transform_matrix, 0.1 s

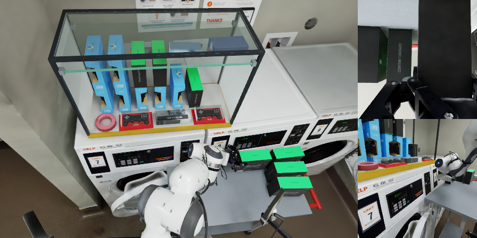R 521 -473 -83, 4 -91 -40, 100 6 -2, 60. Camera 4 -12 1028, 58 -8 -81, -5 -100 7
matrix: -0.045 0.998 0.040 0.521 0.402 0.055 -0.914 -0.473 -0.914 -0.025 -0.404 -0.083; gripper: 0.060

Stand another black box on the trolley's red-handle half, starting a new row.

matrix: -0.022 0.998 0.053 0.525 0.395 0.057 -0.917 -0.475 -0.919 0.001 -0.395 -0.086; gripper: 0.021
